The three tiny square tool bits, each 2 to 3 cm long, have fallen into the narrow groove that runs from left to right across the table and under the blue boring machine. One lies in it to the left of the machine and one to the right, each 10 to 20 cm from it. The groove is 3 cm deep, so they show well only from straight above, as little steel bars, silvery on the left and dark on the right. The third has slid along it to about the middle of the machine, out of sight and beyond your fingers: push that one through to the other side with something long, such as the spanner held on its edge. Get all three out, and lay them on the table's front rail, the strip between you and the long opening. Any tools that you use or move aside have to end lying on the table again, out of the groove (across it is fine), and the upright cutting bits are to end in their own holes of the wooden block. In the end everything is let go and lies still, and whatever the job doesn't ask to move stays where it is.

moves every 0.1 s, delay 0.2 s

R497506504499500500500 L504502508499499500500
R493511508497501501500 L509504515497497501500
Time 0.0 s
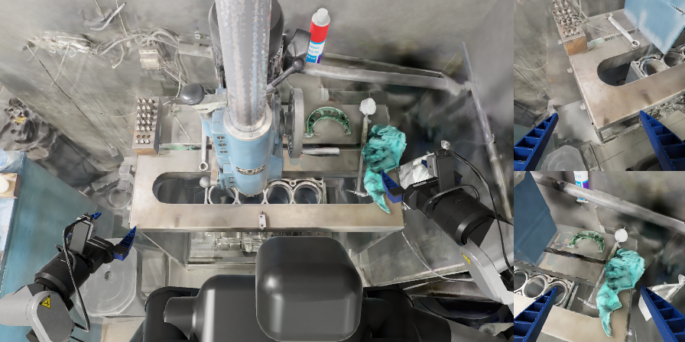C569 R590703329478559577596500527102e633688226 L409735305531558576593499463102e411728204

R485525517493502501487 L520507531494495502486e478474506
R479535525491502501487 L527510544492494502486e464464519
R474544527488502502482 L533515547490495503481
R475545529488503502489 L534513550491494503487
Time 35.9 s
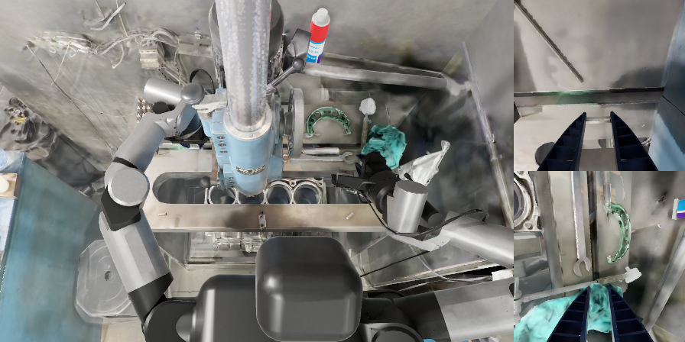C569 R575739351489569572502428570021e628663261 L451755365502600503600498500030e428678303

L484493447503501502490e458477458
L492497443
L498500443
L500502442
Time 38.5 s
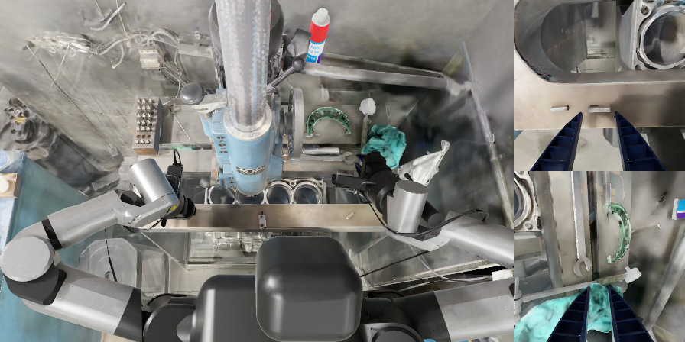C569 R575739351489569572502428570021e628663261 L443754313500600506600500499040e397668268

L492479488
L496490494
L499496499
hold
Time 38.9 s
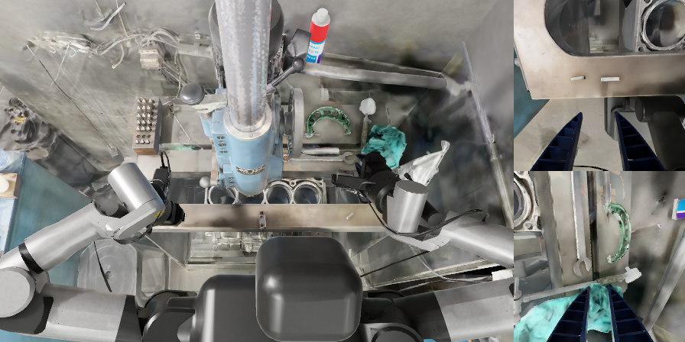C569 R575739351489569572502428570021e628663261 L439745308500600507600500499040e394668259

hold
hold
hold
hold
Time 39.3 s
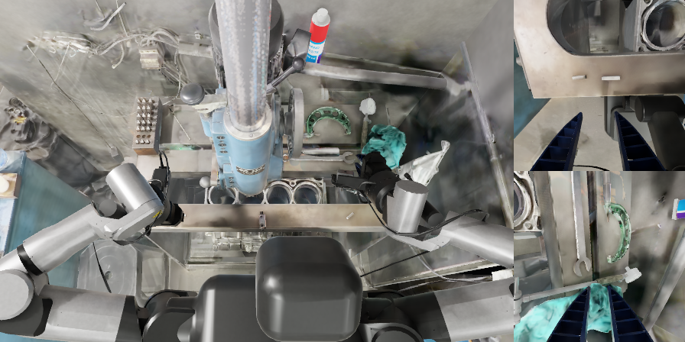C569 R575739351489569572502428570021e628663261 L439745308500600507600500499040e394668259

hold
hold
hold
hold
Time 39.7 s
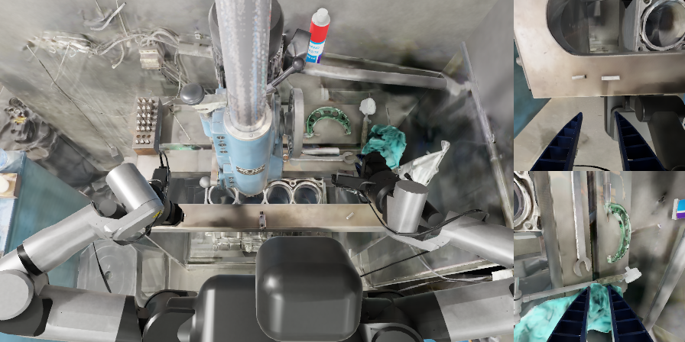C569 R575739351489569572502428570021e628663261 L439745308500600507600500499040e394668259

hold
hold
hold
hold
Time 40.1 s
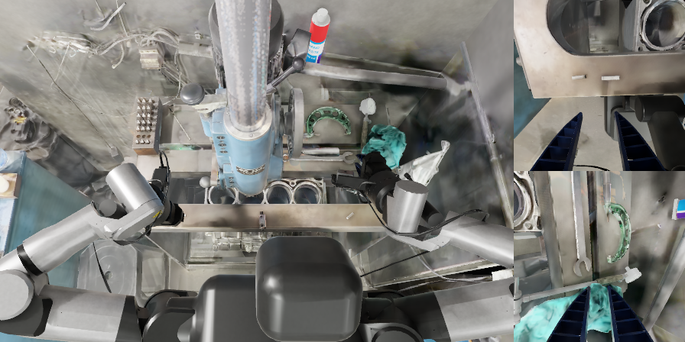C569 R575739351489569572502428570021e628663261 L439745308500600507600500499040e394668259

done
